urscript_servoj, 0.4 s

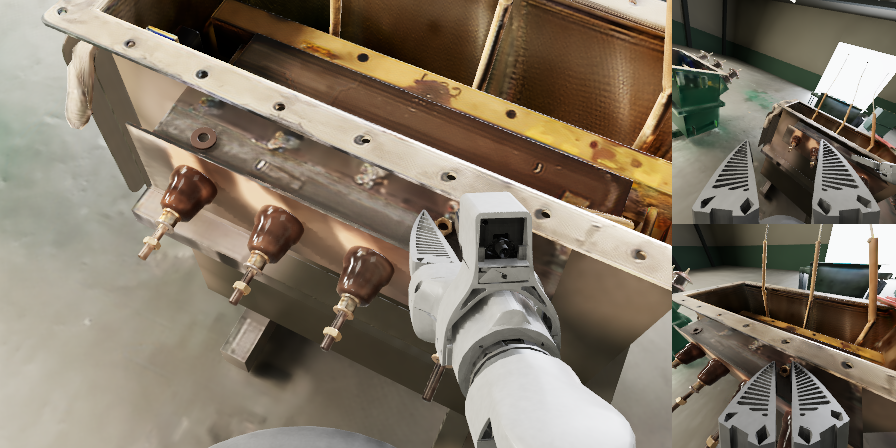R joints -79 4 -12 -128 -7 -68 0, 576 -111 832, 78 12 -62, 15 -99 -1, 25. L joints 141 -18 -9 -168 -17 32 -11, 353 263 976, 93 0 -37, 13 -94 32, 119. Camera 246 -39 1433, 47 5 -88, 10 -100 0
servoj([-1.3714, 0.0774, -0.2061, -2.2336, -0.1190, -1.1906, 0.0047]) # right
rq_move(201) # right
servoj([2.4631, -0.3141, -0.1533, -2.9287, -0.2902, 0.5581, -0.1933]) # left
rq_move(2) # left

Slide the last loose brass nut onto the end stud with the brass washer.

servoj([-1.3728, 0.0754, -0.2061, -2.2335, -0.1209, -1.1877, 0.0030]) # right
rq_move(225) # right
